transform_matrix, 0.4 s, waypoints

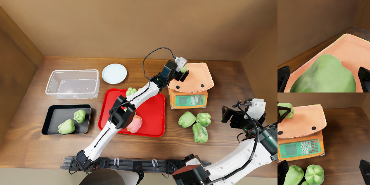R 229 -430 282, 84 -7 -54, -8 -100 0, 95. L 544 -257 179, 71 -66 -27, -68 -73 0, 94. Camera -4 -12 845, 48 2 -88, 3 -100 0
right matrix: 0.534 -0.082 0.841 0.229 -0.047 -0.997 -0.068 -0.430 0.844 -0.003 -0.536 0.282; gripper: 0.095
left matrix: 0.198 -0.681 0.705 0.544 -0.180 -0.733 -0.656 -0.257 0.963 0.003 -0.268 0.179; gripper: 0.094

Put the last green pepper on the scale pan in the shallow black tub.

right matrix: 0.534 -0.082 0.841 0.229 -0.047 -0.997 -0.068 -0.429 0.844 -0.003 -0.536 0.282; gripper: 0.096
left matrix: 0.211 -0.682 0.701 0.554 -0.195 -0.732 -0.653 -0.265 0.958 0.001 -0.287 0.157; gripper: 0.096
